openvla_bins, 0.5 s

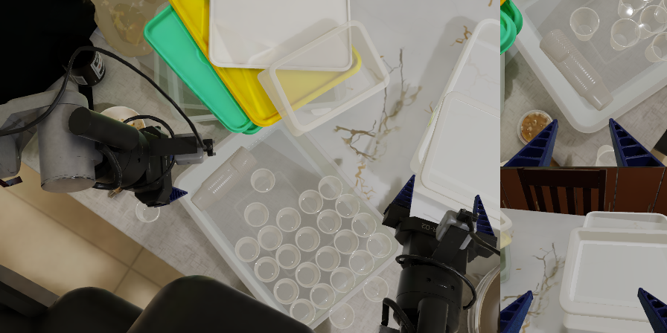R 311 38 917, 30 -82 49, 95 30 -6, 103. L -115 17 974, 47 18 86, 10 96 -25, 53. Camera 1065, 0 -23 -97

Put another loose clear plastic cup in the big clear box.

128 128 128 128 128 128 255 76 163 152 133 138 163 134
